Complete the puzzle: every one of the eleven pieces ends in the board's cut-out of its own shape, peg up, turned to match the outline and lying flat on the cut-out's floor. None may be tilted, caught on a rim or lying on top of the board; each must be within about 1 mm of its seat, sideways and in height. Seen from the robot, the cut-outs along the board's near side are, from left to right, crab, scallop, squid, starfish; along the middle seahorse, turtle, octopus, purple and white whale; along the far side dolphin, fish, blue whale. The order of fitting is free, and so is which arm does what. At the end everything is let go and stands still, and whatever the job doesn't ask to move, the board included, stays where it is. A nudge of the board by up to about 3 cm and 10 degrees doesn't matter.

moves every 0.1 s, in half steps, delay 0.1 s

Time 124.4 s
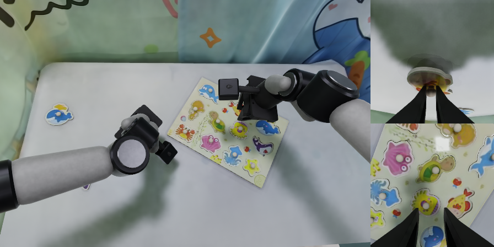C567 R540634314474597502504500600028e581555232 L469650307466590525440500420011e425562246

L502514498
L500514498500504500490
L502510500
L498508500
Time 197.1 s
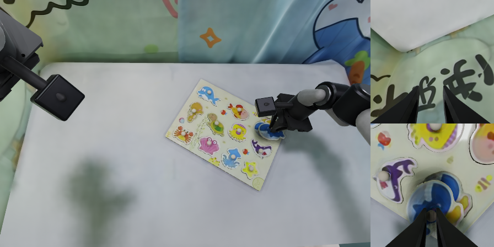C567 R568649310478596485495515599011e577559236 L436579300462591519455500411028e420497215

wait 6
R496498502
R494498504500498500491
R492496506
R490500506500498502491
R494506506
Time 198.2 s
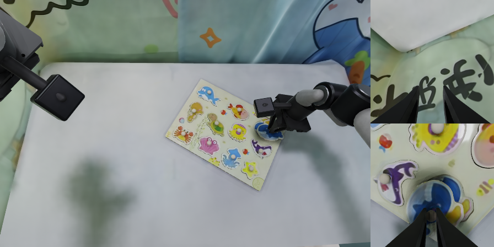C567 R566650309478596483494516599011e577560236 L436579300462591519455500411028e420497215

R498504508
R498504508
R496502510
R495500512
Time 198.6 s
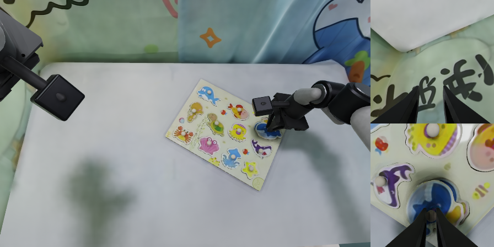C567 R566651311478596484494515599011e576561238 L436579300462591519455500411028e420497215

R498498510
R497498512
R497496514
R495498512
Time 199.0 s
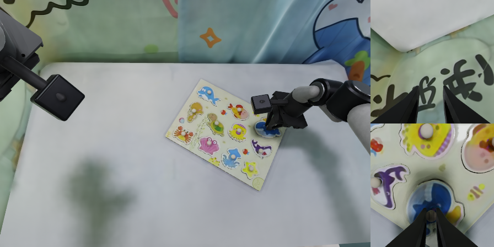C567 R566651312478596483494516599011e574562239 L436579300462591519455500411028e420497215

R496498506
R498498504
R498498504
R500498504
R498498504
hold
R498498504
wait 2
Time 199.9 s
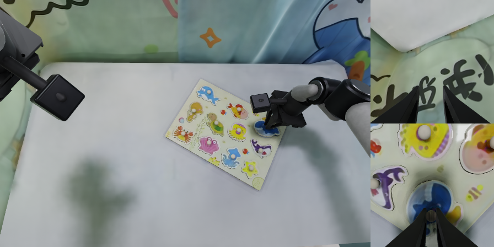C567 R565651313478596483493516599011e574562239 L436579300462591519455500411028e420497215

hold
hold
R502498500500500500514
R502500500500500500512
R502500500500500500510
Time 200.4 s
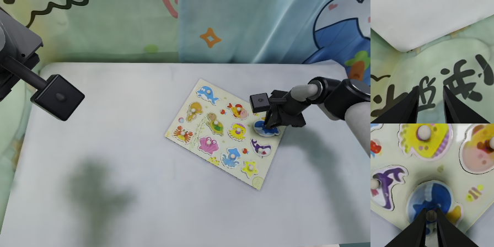C567 R565651313477596483494516599020e574562239 L436579300462591519455500411028e420497215

hold
hold
hold
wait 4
R492478500502500498540
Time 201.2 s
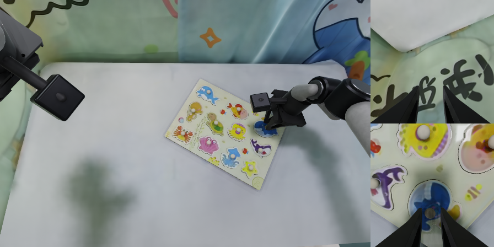C567 R565650313478596483493516599028e575560238 L436579300462591519455500411028e420497215

R482458499504500498540
R460434500506500496540
R448424500508504494536
R432426495510502494524
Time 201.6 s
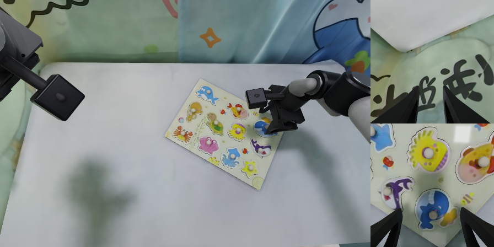C567 R555638312480597487494512599084e577554236 L436579300462591519455500411028e420497215

R426432495510502494510
R426440493510502494500
R422444492510502494500
R438458493508502496500
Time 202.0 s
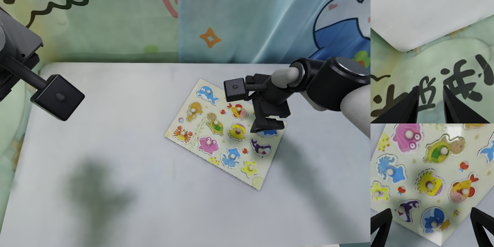C567 R540627311483598494495505600089e579546235 L436579300462591519455500411028e420497215

R458476496
R474488495502502498500
R478494493
R478496491
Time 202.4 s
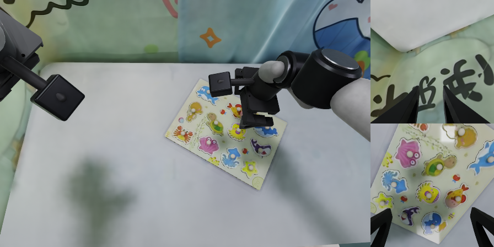C567 R536624311485599496496503600089e578544235 L436579300462591519455500411028e420497215

R486494497
R480492495504500498500
R474490495506500496500
R478492495
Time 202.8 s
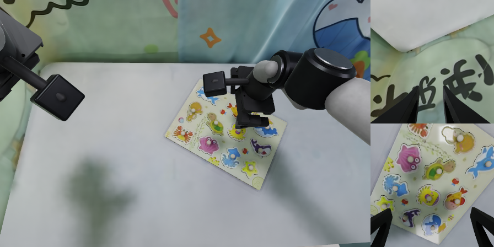C567 R533622311486599499496501600089e578543235 L436579300462591519455500411028e420497215

R492496498
R498502496
R498504496
R498504496
R498504494
R498502496
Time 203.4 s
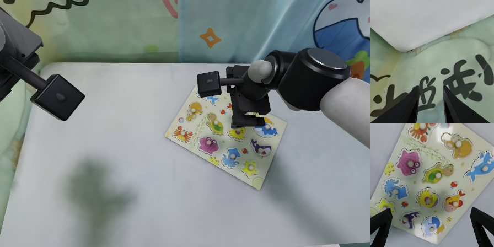C567 R532621311486599500496500600089e577543235 L436579300462591519455500411028e420497215

hold
hold
hold
hold
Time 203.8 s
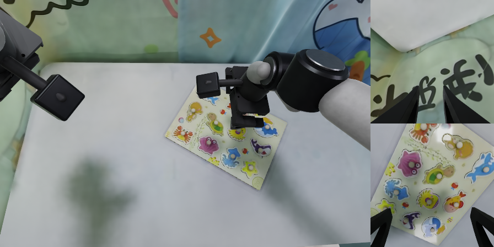C567 R531621311486599500496500600089e577543235 L436579300462591519455500411028e420497215

hold
hold
hold
hold
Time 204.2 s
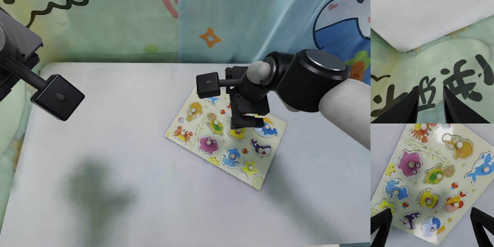C567 R531621311486599500496500600089e577543235 L436579300462591519455500411028e420497215

hold
hold
hold
hold
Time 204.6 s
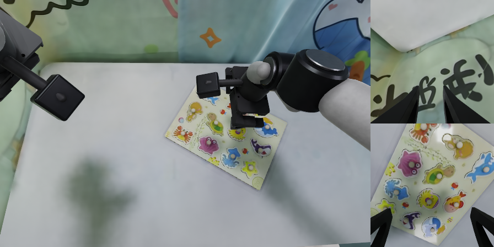C567 R531621311486599500496500600089e577543235 L436579300462591519455500411028e420497215

hold
hold
hold
hold
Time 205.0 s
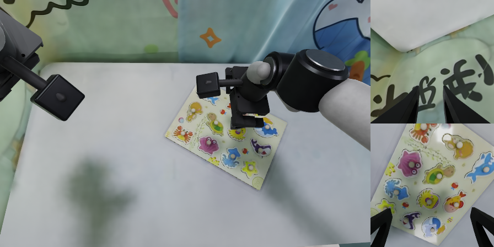C567 R531621311486599500496500600089e577543235 L436579300462591519455500411028e420497215

done
